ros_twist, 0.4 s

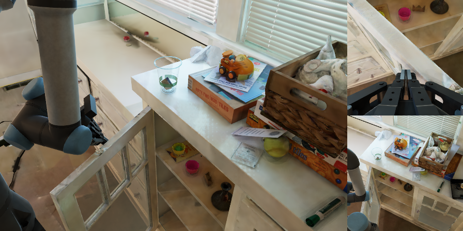R 379 183 267, 45 -28 -85, -53 -85 0, 1. Camera 23 -450 908, 59 53 -61, 66 -75 0

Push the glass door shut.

twist: {linear: {x: 0.073, y: -0.186, z: 0.000}, angular: {x: -0.01, y: 0.01, z: 0.25}}
gripper: {position: 0.000}
